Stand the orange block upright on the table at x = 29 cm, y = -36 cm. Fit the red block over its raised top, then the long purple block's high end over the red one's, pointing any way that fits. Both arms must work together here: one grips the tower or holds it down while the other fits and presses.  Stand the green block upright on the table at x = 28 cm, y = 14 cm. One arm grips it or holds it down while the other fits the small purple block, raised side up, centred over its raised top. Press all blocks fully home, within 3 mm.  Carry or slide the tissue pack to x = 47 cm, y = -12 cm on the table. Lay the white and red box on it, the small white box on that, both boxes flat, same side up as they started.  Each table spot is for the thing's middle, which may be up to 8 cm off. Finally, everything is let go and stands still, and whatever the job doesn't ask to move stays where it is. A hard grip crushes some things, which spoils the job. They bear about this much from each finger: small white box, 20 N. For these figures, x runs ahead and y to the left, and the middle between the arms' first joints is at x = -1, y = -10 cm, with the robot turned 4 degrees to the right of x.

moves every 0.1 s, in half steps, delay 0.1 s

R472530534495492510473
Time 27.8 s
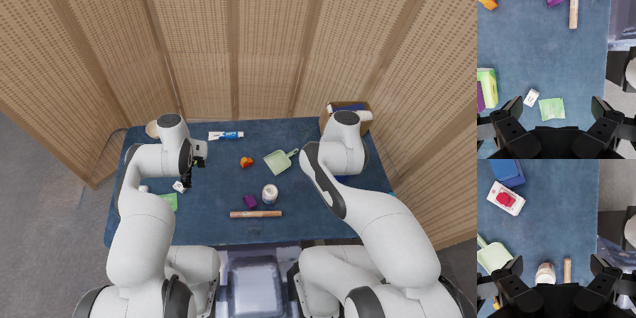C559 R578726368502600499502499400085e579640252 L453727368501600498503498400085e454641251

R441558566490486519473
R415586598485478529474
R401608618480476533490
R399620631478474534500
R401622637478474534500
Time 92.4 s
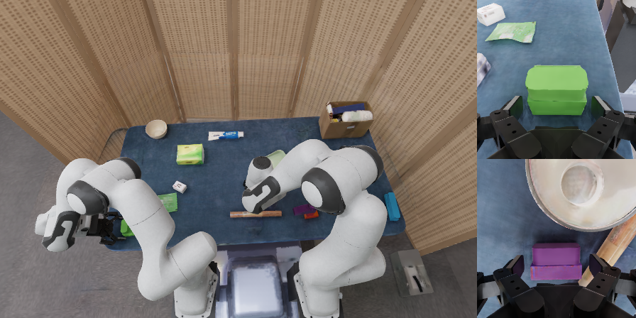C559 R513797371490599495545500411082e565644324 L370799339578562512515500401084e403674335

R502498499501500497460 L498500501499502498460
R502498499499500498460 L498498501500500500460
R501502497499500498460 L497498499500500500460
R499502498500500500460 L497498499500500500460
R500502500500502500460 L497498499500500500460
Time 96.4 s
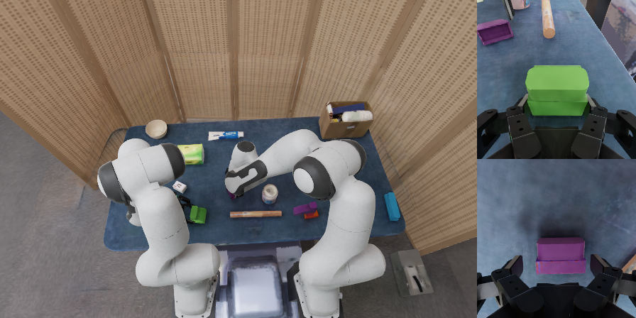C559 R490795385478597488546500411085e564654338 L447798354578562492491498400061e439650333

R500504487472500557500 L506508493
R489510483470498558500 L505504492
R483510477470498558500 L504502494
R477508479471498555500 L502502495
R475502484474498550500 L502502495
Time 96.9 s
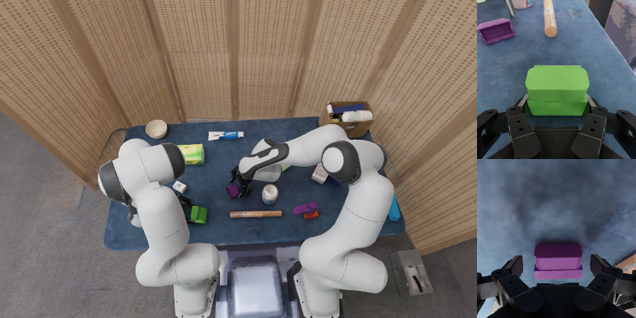C559 R493797385450583474546500411085e586664349 L448799354578562494492500400061e439650334

R474496488479498542500 L502502495
R474492488483498536500 L502502495
R476486487489496528500 L502502495
R478482487491496521500 L502502495
R483480487495496515500 L502502495
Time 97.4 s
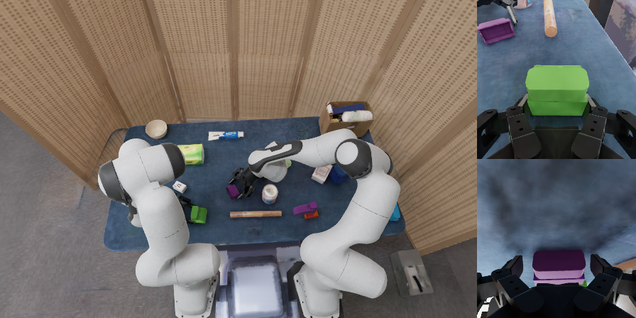C559 R491800385436569467545499411085e599677355 L448799354578562494492500400061e439650334

R486478486496496512500 L502502495
R488478485498496511500 L502502495
R490478485497496510500 L502502495
R495484487497496510500 L502502495
R499490492498498505500 L502502495
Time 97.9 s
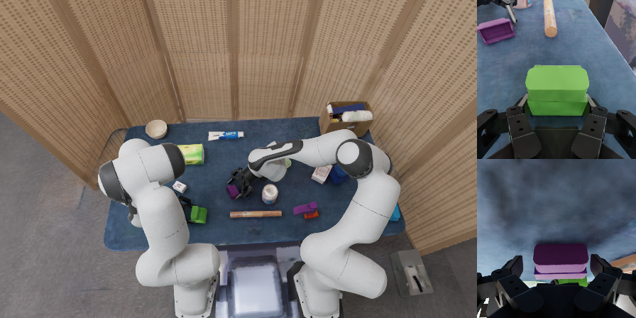C559 R489799384433566465546500411085e600679355 L448799354578562494492500400061e439650334

R502496495 L502502495
R502500495 L502502495
R500502494 L502502495
R500502494 L502502495
R500502496 L502502495
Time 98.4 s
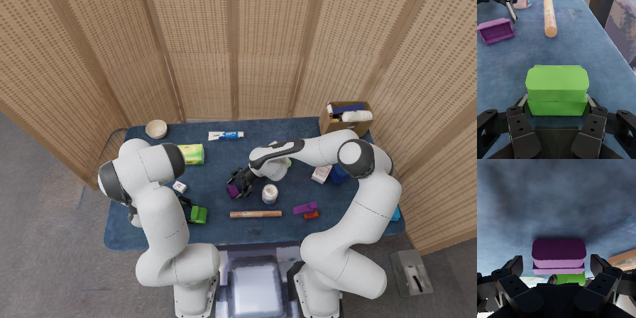C559 R489797384432564464547500412085e601679355 L448799354579562494493500400061e439650334

L502502495
L502502495
L502502495
L502502495
R501502502502500499460 L502502495
R501502502502500499460 L502502495
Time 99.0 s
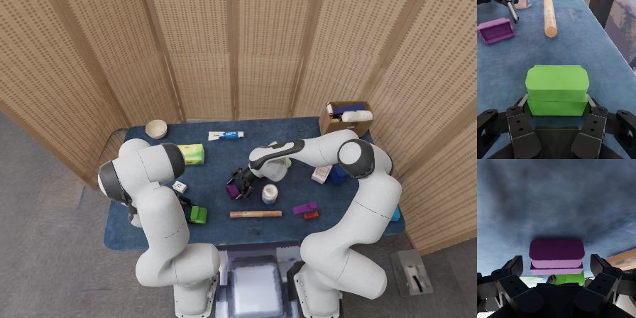C559 R489798383432564464547499412084e601679355 L448799354579562494493500400061e439650334

R500502500502500499460 L502502495
R500502500502500499460 L502502495
R500502500502500499460 L502502495
R500502500502500499460 L502502495
R500502500500500500460 L502502495
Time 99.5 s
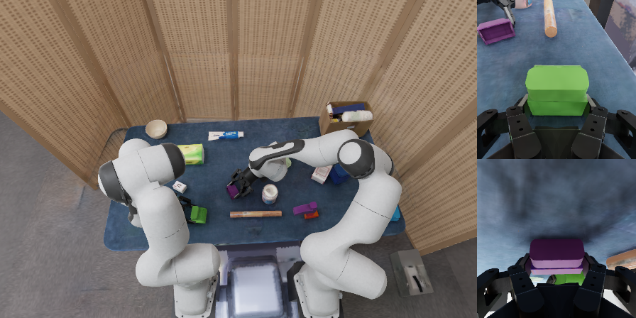C559 R489798383432564464547500412060e601679355 L448799354579562494493500400061e439650334

L502502495
L502502495
L502502495
L502502495
R500472500 L502502495
R500442500 L500504496
R500414500 L501504497
R506398498501500497490 L501506497
R508406486515488499490 L501506497
R507422474526478501490 L501506497
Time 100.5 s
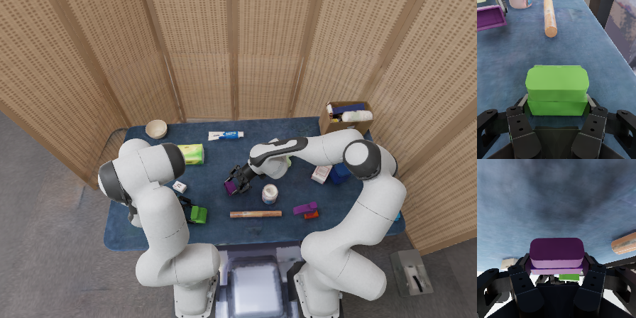C559 R486786385429561466546505412060e603675352 L448799354579562494493500400061e439650334

R498450460548464508490 L501506497
R491474452563454515490 L501506497
R486490450575448517490 L501506497
R481496447580444520490 L501506497
R475496450580442520490 L501506497
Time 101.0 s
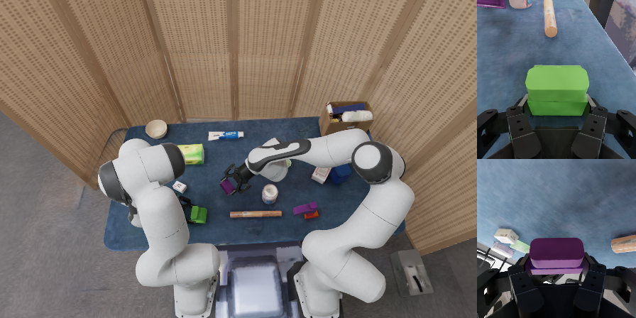C559 R483779380430565472562537431060e605671348 L448799354579562494493500400061e439650334

R469494452580442520490 L501506497
R464492454578440520490 L501506497
R462492454577440518490 L501506497
R460494455579440518490 L501506497
R457496454579440518490 L501506497
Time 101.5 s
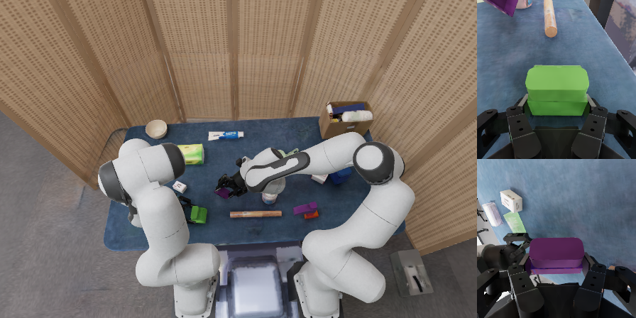C559 R478778372430570482572568487060e605670348 L448799354579562494493500400061e439650334

R455500453580440515490 L501506497
R457504454580440513490 L501506497
R462508454581440513490 L501506497
R465510457583440510490 L501506497
R468510461583440506490 L501506497
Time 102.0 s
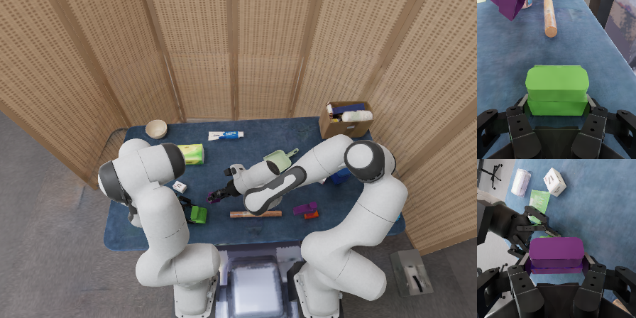C559 R469775364426566492556568548060e598671351 L448799354579562494493500400061e439650334

R471510462586442502490 L501506497
R472508465588442497490 L501506497
R473504467592444494490 L501506497
R471500472586448490490 L501506497
R468494478579454488490 L501506497
